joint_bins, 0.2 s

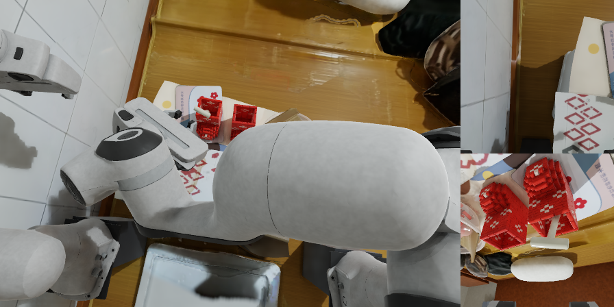R joints 48 30 29 -101 -66 94 -2, 331 124 238, 70 -42 -58, 51 86 0, 32. L joints 1 -39 1 -158 0 120 45, 331 408 313, 2 -1 -100, 3 -100 1, 78. Camera 114 -10 806, 25 3 -97, 11 -99 0

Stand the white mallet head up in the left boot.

128 128 128 128 128 128 128 106 128 128 128 128 128 128 128 255
